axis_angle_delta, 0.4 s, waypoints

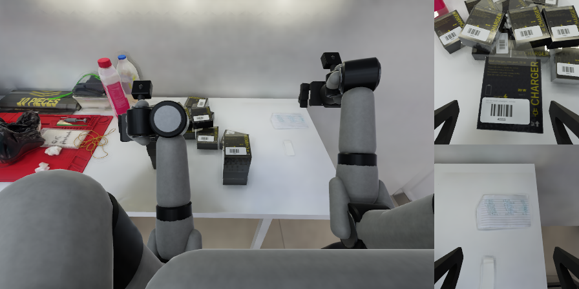R 627 -242 184, 72 -1 -70, -1 -100 0, 90. L 510 237 164, 71 3 -71, 5 -100 1, 89. Base. Camera 64 63 562, 70 0 -72, 0 -100 0

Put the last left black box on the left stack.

right position: 0.0 0.0 0.0; rotation: -0.76 -0.46 -0.46 0.7; gripper: 9.0
left position: 0.4 3.1 2.6; rotation: 0.42 -0.15 0.89 0.6; gripper: 9.0
base: 0.0 0.0 0.1
